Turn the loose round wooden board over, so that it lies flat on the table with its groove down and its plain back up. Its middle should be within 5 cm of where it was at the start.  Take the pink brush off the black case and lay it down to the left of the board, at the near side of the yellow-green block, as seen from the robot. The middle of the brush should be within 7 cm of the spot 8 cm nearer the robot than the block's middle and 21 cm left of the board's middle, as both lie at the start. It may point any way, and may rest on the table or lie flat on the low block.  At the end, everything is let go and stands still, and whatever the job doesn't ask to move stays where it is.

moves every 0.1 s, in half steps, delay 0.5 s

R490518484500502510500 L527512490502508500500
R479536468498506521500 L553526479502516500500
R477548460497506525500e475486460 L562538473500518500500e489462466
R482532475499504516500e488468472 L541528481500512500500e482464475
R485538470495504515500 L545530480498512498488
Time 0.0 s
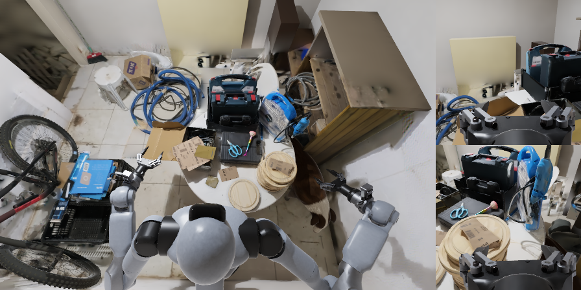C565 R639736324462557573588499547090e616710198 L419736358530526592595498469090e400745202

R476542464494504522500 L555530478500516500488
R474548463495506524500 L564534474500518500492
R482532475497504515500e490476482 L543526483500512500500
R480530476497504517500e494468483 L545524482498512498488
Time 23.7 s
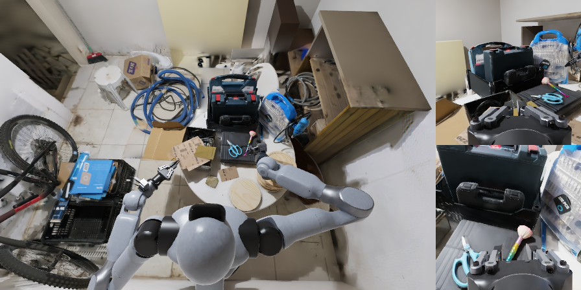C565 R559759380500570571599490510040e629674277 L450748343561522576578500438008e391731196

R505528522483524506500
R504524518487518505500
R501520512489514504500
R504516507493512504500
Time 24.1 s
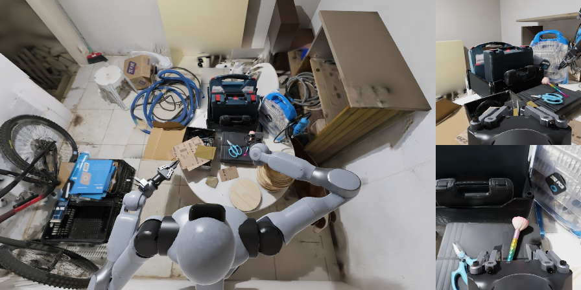C565 R559766386509582557599497488040e621671293 L450748343561522576578500438008e391731196

R499514506495508503500
R501514504493508504500
R501512504493508504500e496524509
R501512504495508503500e500530508
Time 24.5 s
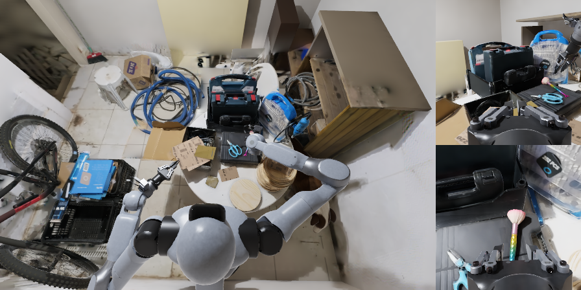C565 R560771389513588545597499474040e616671301 L450748343561522576578500438008e391731196

R498514502495508503500
R500508502
R499502504
hold
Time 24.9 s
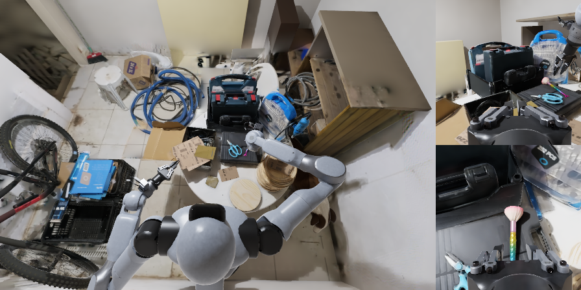C565 R560773390514590540595500469040e614672303 L450748343561522576578500438008e391731196

hold
hold
hold
hold
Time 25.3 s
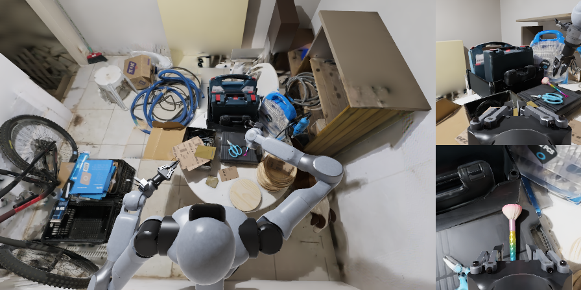C565 R560775390514592538594500465040e614676305 L450748343561522576578500438008e391731196

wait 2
R501524504
R502548510
R503538505
R505532505500502498500e499532506
R504532509e499536504
R503538505
R501520506
R501516506
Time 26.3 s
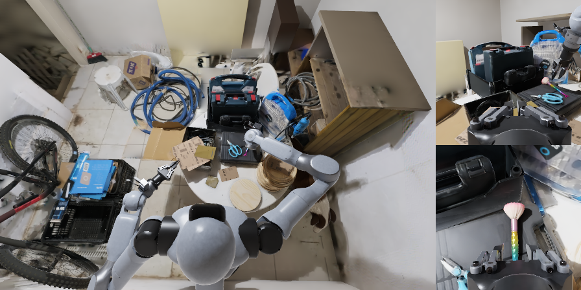C565 R560782391514592537594500465040e613679306 L450748343561522576578500438008e391731196

R503518505
R505518503e500520500
R503516503e502520500
R503514503
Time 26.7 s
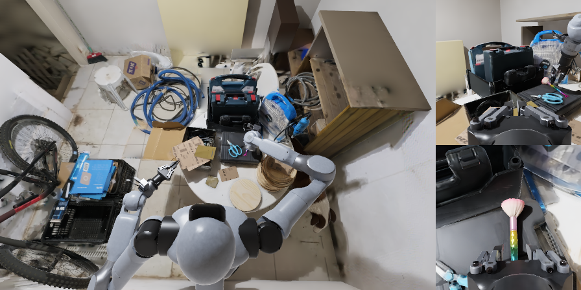C565 R560787392514592537594500465040e612683307 L450748343561522576578500438008e391731196

R505512503
R501512504
R501512504
R502506502500502500460
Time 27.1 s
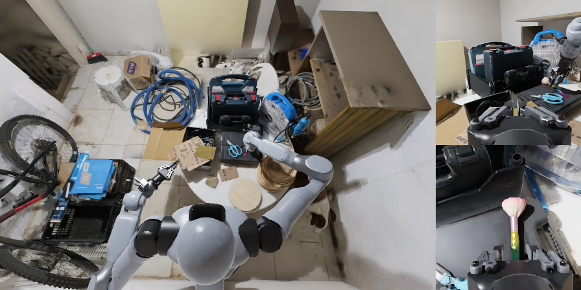C565 R560791393514592538594500465040e612686308 L450748343561522576578500438008e391731196

R502502500500502500460
R500502500500500500472
R500502500500500500491
R502500500500500500491
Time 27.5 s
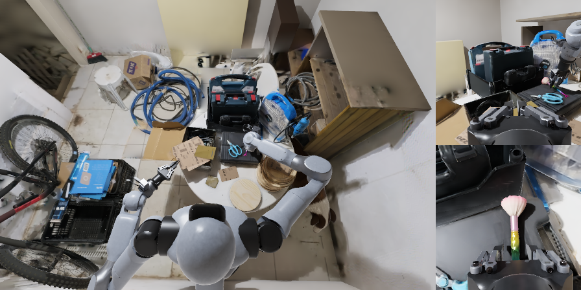C565 R561793394514592538594500465040e611687308 L450748343561522576578500438008e391731196

R500500500500500500491
hold
hold
hold
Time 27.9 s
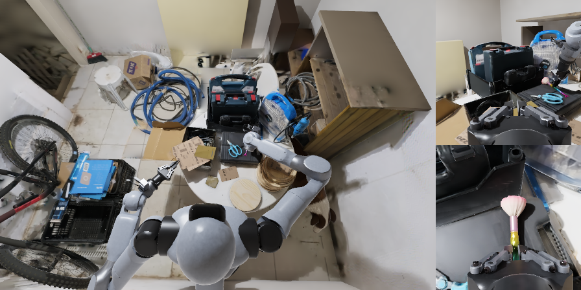C565 R561793394514592538593500464010e612686307 L450748343561522576578500438008e391731196

hold
R483462477500484500491
R464422457500470500491
R449416443502462502491
R439430435502460502491
R445456432500466500491
R449470443502470500491
R456480448500472500491
R458484446500474500491
R456486446500474500491
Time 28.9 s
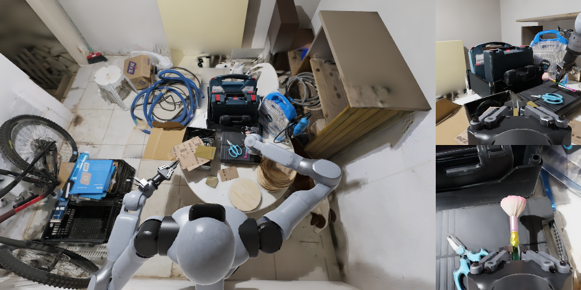C565 R552780382504592539599500488010e617681301 L450748343561522576578500438008e391731196

R455490444500472500491
R458494446500472502491
R455498442500474502491
R455500442500474500491e498484500
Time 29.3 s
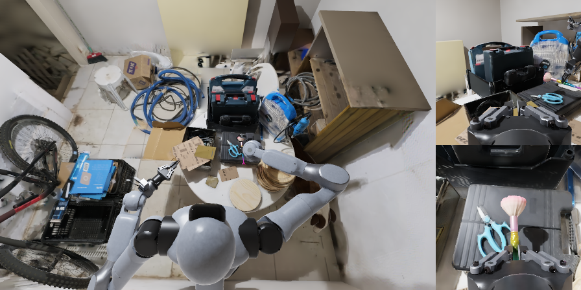C565 R542775371497592540600500509010e620679297 L450748343561522576578500438008e391731196

R454502440500472500491e493480506
R455504444502474498491
R455506442500474498491
R470502464500482500491
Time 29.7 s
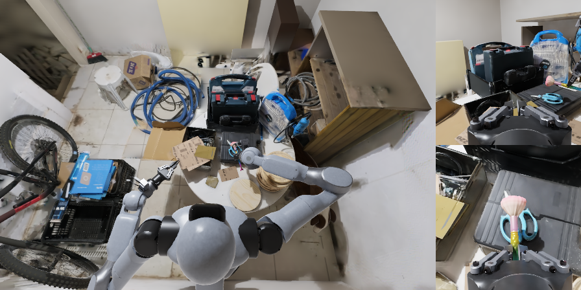C565 R533774360488592539596501528010e621678295 L450748343561522576578500438008e391731196

R474506463500484500491
R463510451500478500491e485482517
R454514436498472500491e479476525
R474506465500484500491
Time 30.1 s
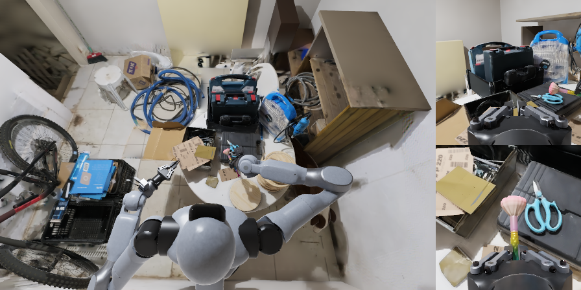C565 R524775348482592536589500546010e620676296 L450748343561522576578500438008e391731196

R474510467500484500491
R464514455502476500491
R456522438500472498491e469486535
R473514461498484500491e473478526
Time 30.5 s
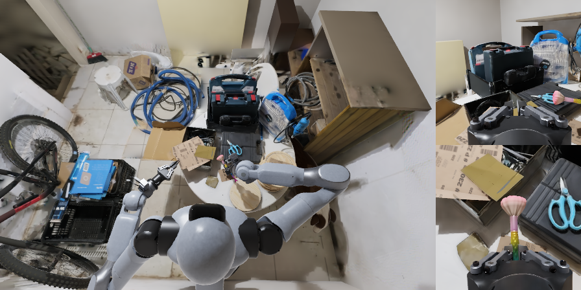C565 R516777339476592532581500559010e618675299 L450748343561522576578500438008e391731196

R477514468500484500491
R469522460502478500491
R459532441498474500491
R476520462498484500491e467494529
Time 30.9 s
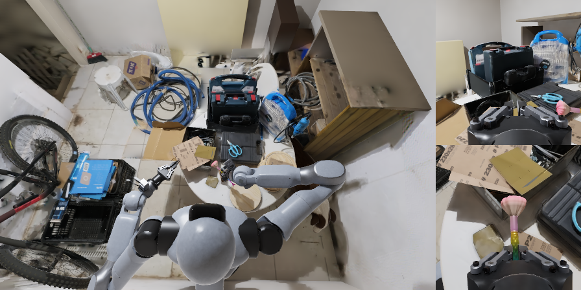C565 R509780330472592529571500570010e614674303 L450748343561522576578500438008e391731196

R479526470500486498491e462494533
R472538467502480498491
R468548454498476500491
R479532470498484500491
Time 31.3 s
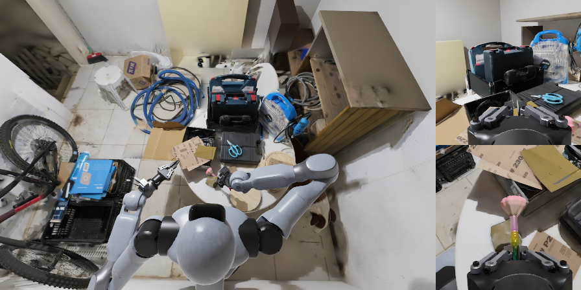C565 R503784322467591524560500580010e608673310 L450748343561522576578500438008e391731196

R488534480500490500491e470512523
R487538486502488500491e468516523
R492542483500490498491
R494532489500492498491
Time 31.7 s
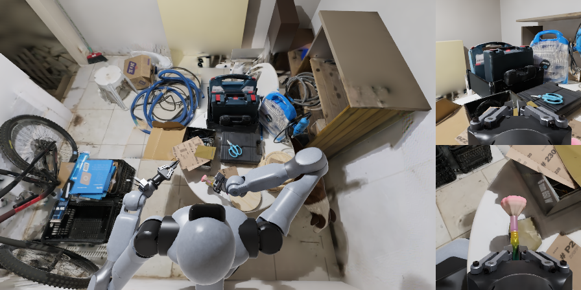C565 R497791314464591519548500588010e601675317 L450748343561522576578500438008e391731196

R494526491500494500491
R495520495500494500491
R497516495
R497512497500496500491
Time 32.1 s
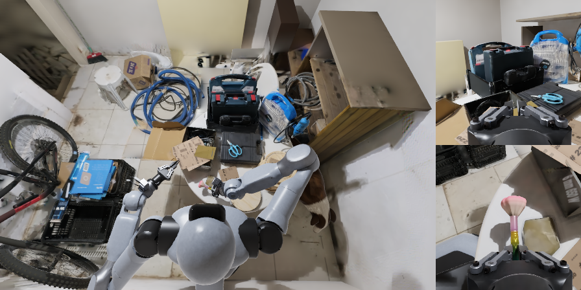C565 R494798311463591517541500591010e595679321 L450748343561522576578500438008e391731196

R499508496
R500510500
R498512500
R500512502
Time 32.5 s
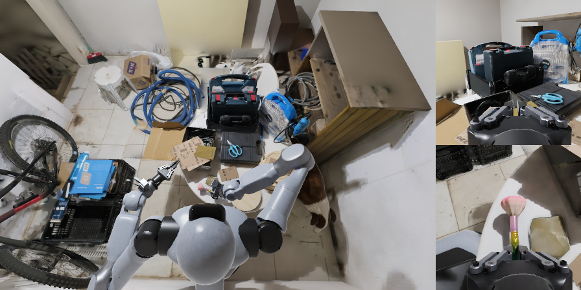C565 R493803309463592515538500593010e593682323 L450748343561522576578500438008e391731196

R500508502
R500504502
hold
hold
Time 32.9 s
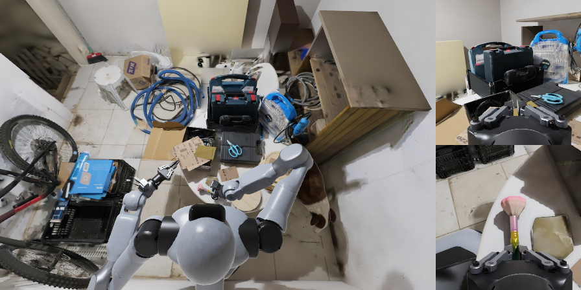C565 R493805308462592514537501593010e592684324 L450748343561522576578500438008e391731196

hold
R500500500500500500531
R500500500500500500531
R500500500500500500525
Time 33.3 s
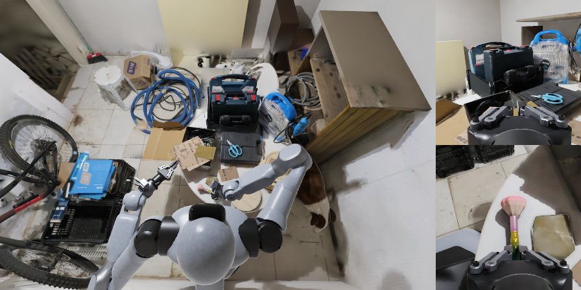C565 R493806309463592514537500593010e591685324 L450748343561522576578500438008e391731196

R500500500500500500508
hold
hold
hold
hold
